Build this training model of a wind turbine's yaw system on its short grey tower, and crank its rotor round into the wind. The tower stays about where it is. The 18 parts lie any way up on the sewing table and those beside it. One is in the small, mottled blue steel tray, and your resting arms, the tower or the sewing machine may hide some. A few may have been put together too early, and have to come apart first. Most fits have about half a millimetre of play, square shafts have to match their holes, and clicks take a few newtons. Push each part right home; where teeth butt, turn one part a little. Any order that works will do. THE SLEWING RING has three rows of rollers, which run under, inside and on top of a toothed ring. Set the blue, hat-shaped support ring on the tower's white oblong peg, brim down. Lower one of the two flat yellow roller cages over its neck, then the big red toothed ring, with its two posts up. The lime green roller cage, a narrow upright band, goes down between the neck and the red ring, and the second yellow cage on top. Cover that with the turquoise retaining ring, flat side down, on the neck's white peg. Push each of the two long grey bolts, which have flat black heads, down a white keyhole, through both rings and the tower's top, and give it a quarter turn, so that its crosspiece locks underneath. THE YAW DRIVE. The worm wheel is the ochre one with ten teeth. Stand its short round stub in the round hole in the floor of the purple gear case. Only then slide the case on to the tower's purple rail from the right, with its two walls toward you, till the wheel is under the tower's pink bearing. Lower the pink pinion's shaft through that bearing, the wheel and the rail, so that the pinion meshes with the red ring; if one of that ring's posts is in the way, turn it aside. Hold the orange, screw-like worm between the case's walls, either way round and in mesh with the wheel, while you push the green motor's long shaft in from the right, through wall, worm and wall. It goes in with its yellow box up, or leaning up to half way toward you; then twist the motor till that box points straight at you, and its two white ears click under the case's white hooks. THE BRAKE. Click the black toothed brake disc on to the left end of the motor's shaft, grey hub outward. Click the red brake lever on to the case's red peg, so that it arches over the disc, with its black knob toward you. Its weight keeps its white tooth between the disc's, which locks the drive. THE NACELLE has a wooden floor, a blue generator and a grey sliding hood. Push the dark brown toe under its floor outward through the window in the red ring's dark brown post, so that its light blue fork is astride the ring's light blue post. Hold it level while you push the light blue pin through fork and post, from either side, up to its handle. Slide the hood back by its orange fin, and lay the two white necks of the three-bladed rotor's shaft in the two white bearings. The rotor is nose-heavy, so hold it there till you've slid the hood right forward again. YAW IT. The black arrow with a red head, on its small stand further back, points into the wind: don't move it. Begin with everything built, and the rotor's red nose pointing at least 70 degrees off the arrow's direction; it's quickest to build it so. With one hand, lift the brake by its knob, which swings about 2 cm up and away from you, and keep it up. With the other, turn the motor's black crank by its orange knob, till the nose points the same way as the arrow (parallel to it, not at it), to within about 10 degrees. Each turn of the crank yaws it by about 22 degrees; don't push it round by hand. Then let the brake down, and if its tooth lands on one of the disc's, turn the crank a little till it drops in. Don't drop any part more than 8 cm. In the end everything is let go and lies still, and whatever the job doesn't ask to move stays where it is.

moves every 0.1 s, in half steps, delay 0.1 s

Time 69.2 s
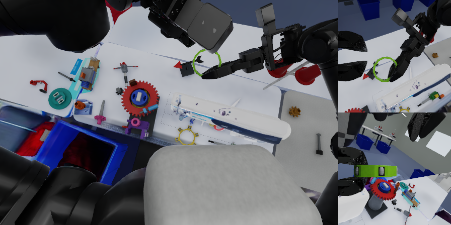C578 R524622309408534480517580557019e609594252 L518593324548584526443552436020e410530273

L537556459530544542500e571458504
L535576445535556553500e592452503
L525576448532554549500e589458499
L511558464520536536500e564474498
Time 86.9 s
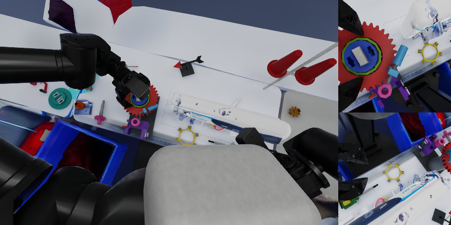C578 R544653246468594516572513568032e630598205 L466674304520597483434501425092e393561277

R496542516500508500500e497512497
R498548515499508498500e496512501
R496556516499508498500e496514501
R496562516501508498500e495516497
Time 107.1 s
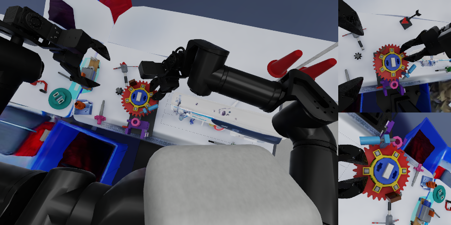C578 R477669308451586487475500597026e576598269 L440638318540591494470507405092e376598248

L398564577498456494500e502522485
L374580573497452495500e504524484
L354596559495448497500e504526482
L337612539492446500500e505528478
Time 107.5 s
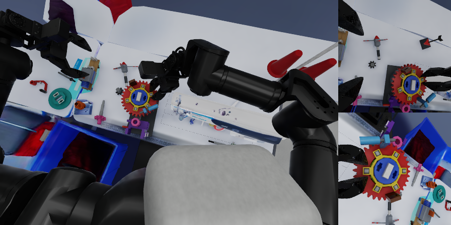C578 R477669308451586487475500597026e576598269 L419651334543590508501508400092e377602245

L326624513490446503500e505528478
L320630486489448507500e506528476
L323632458487450507500e505526474
L335626438488454509500e506522476
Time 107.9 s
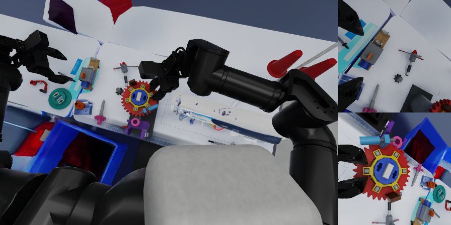C578 R477669308451586487475500597026e576598269 L384674337535592518537505407092e378607241

L349616422486458510500e505520478
L372600414486464510500e506518482
L395582418486472510500e504514484
L426562431489480507500e503510489
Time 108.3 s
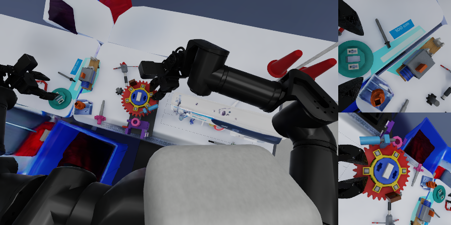C578 R477669308451586487475500597026e576598269 L356696323523595519561501420092e379611237

L458536457495488503500e502506493
L482516480e501502498
L495504495
hold
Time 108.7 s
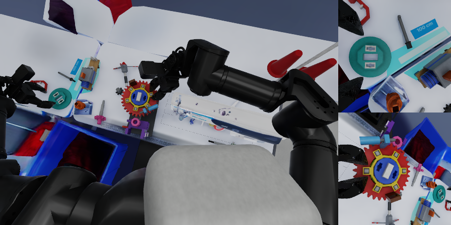C578 R477669308451586487475500597026e576598269 L348702316520596517566500425092e379612235

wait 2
L502512499498502501500
L506524500498504501500
L509530502
L507530502
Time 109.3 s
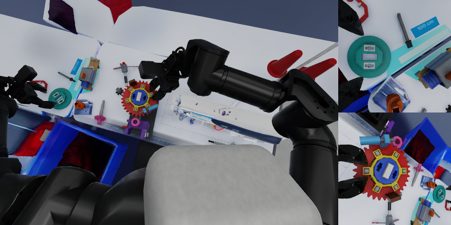C578 R477669308451586487475500597026e576598269 L349705316520597517565500424092e380613237

L506526500
L504520501
L504516501
L502514501
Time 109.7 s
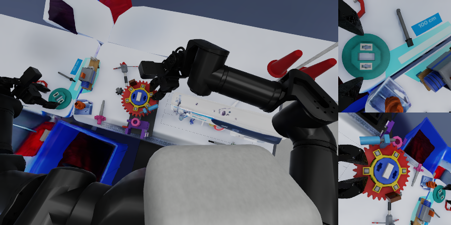C578 R477669308451586487475500597026e576598269 L350709317520597517565500424092e381615239

L504514499
L502512499
L502510499
L502510499
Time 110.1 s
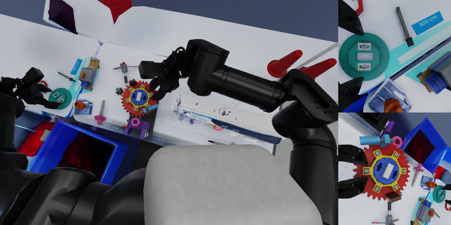C578 R477669308451586487475500597026e576598269 L350711317520597517565499424092e382616240

L504510499
L502510499
L502506499500500500464
L501502498500500500464
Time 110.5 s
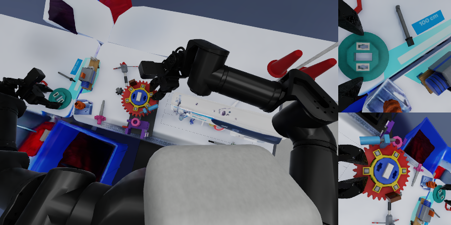C578 R477669308451586487475500597026e576598269 L350712317520597517565500424090e382616241

L501502498500500500469
L499500498500500500485
L500500500500500500486
L500500500500500500486
L500500500500500500486
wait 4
R525464510e517478502
R573392524496500499500e551438499
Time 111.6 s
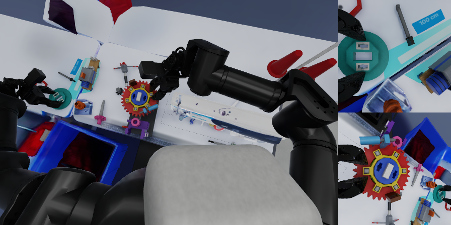C578 R478668308451586487475501597026e578597269 L350713317520597516565499424070e382616240

R585364531e559424495
R546416525e534454495
R509478502
R500504494
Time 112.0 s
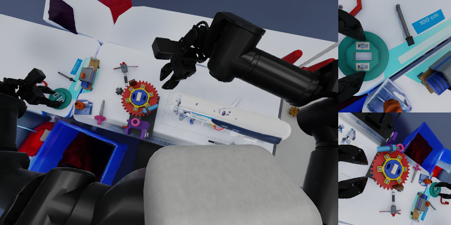C578 R489650313451586486475501597026e585587269 L350713317520597516565500424070e382616240

R500504494
R500502494
R501502496
hold
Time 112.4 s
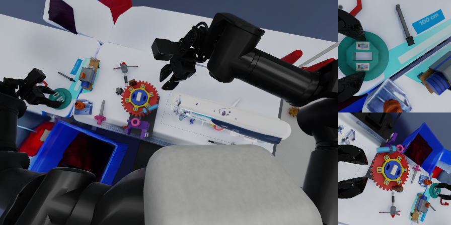C578 R489650312451586486475502597026e585587268 L350713317520597516565500424070e382616240

hold
R520506507499502496500e508494498
R577514525501510487500e530476490
R658518551502522475500e562450475
R734512564503534466500e586428457
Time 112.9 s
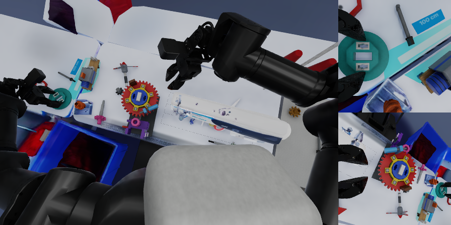C578 R500653314456589487479504598026e590584266 L350713317520597516565500424070e382616240

R790498557502544462500e603414435
R824478534501554465500e609410411
R829462499499560471500e605416389
R808454461499562480500e597432373
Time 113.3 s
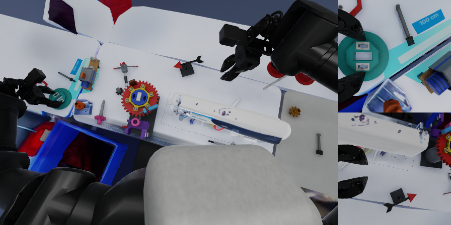C578 R558652323476597498514505599026e609569252 L350713317520597516565500424070e382616240

R769458430497562490500e582452366
R715470414498556499500e565474371
R659484414497546505500e547492388
R601492430498534509500e531502415
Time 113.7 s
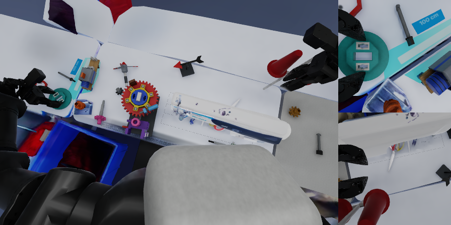C578 R608645309482598504553506585026e625561228 L350713317520597516565500424070e382616240

R555496456500520506500e517502448
R518498483501506502500e506500478
R501498498
hold
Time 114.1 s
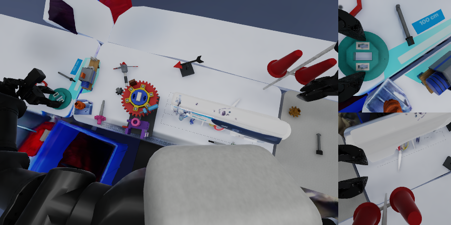C578 R619645301479598506563509578026e629561218 L350713317520597516565500424070e382616240

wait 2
R508508500501504502500e501504498
R527538493500516506500e504514493
R558580478499532511500e509528485
R591618459499548513500e512540476
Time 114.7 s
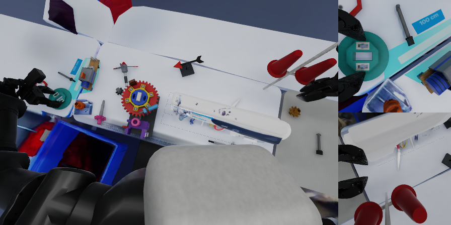C578 R622650301477597508567510573026e629563217 L350713317520597516565500424070e382616240

R620642437499562511500e515546469
R648654411497572505500e514550465
R671654380495578495500e511550462
R685642354493578487500e508546459
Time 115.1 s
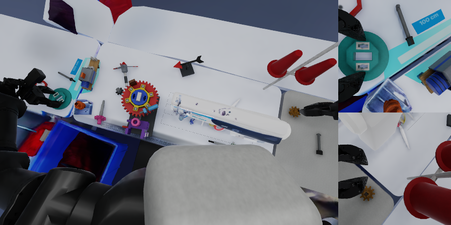C578 R647677289478595520592513537026e632571211 L350713317520597516565500424070e382616240

R682620336491572482500e506540459
R664594332490564478500e504532462
R627562355490548480500e502524468
R578532403492528486500e501514481
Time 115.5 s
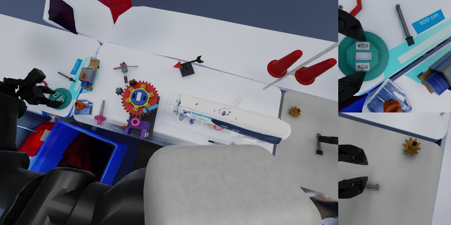C578 R681698259501598522599502490026e633579204 L350713317520597516565500424070e382616240

R533512460496512493500e500504492
R507502494
hold
hold
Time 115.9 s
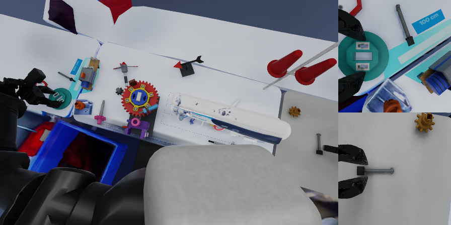C578 R687701251507598519598496481026e633580201 L350713317520597516565500424070e382616240

hold
L509470525506508498490e494488502
L541392578515530496490e480458511
L593298633525558493490e467420523
L650240644530584494490e465392538
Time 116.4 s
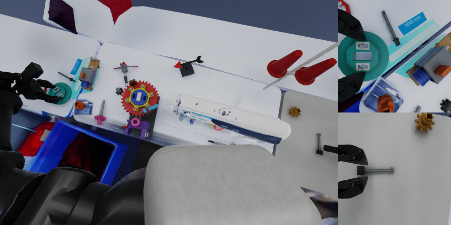C578 R687701251507598519598496481026e633580201 L357700326526595519554502416070e380611241

L603336582518556499490e480430526
L620362545511558503490e488432526
L653368513504568501490e491428529
L638370521509560504490e496434530
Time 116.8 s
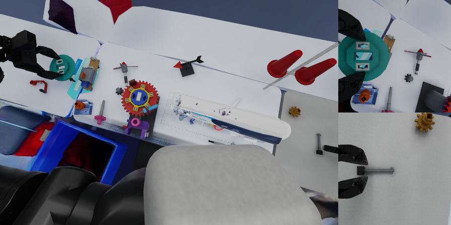C578 R687701251507598519598496481026e633580201 L384664341537592515510512401070e376597247

L555450504503526503490e500472515
L511496495498506501490
hold
hold
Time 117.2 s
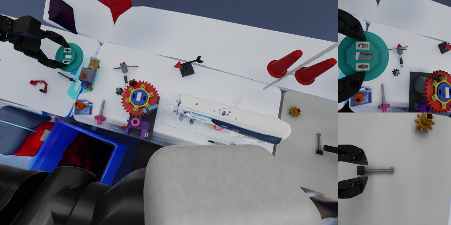C578 R687701251507598519598496481026e633580201 L395652343538592510491515401070e375589250

hold
L506494500501506504490e501492504
L528480503503522512490e502472514
L561462504508548523490e506448530
L601456500510572530490e515428548
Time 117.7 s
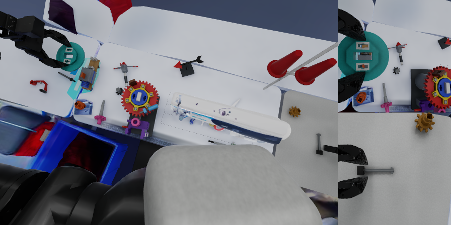C578 R687701251507598519598496481026e633580201 L399650343534594508480515403070e376586253

L642470483506590531490e528420567
L678494455501606529490e545424583
L694518419494616524490e561438596
L693538385486618518490e574458598
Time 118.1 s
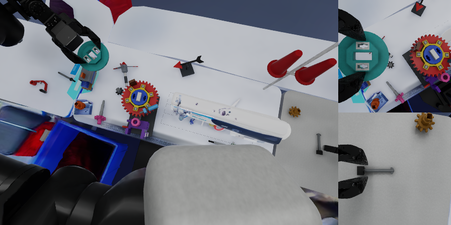C578 R687701251507598519598496481026e633580201 L428646337515599495422509438070e382572266

L674548361480610511490e581480594
L642548357479596506490e577496581
L601538376480576501490e564506562
L559522418485546500490e541508537
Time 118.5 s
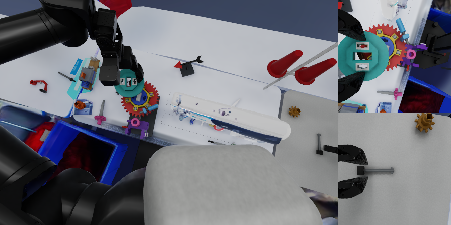C578 R687701251507598519598496481026e633580201 L460654311498598478400499505070e396567282

L524508465494518500490e516504514
L506502492
hold
hold
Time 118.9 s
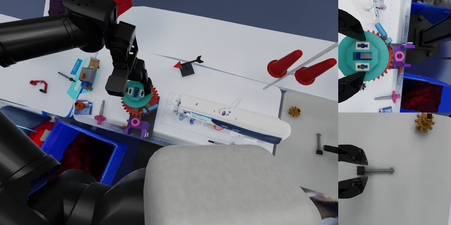C578 R687701251507598519598496481026e633580201 L464656304494596474402499519070e401568286

hold
L502516499
L502530499
L499528498
L499522498
L499520498
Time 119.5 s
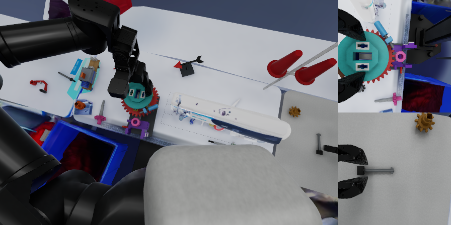C578 R687701251507598519598496481026e633580201 L465660304495597474402500519070e401569287

L498516499
L498514499
L500514500
L499510498
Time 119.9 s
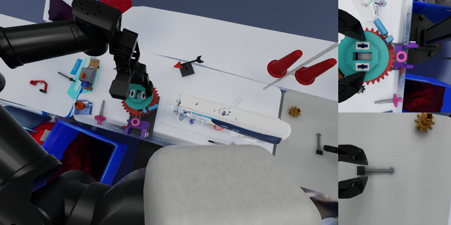C578 R687701251507598519598496481026e633580201 L465663304495597474402500519070e402570287

L498508499
L498508499
L498510499
L498510501
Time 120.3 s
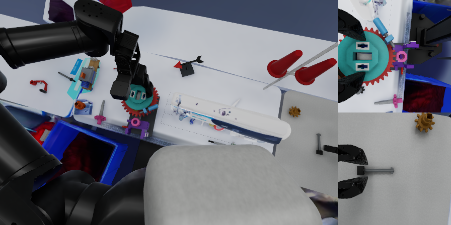C578 R687701251507598519598496481026e633580201 L465665304495597474402500519070e402571288

L498510501
L499508498
L498506499
L500504500
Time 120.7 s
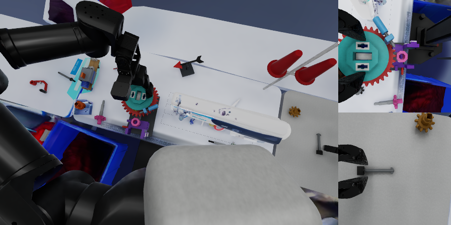C578 R687701251507598519598496481026e633580201 L465666304495596474402500519070e402571288

hold
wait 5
L500504500
L500508500
L500508500
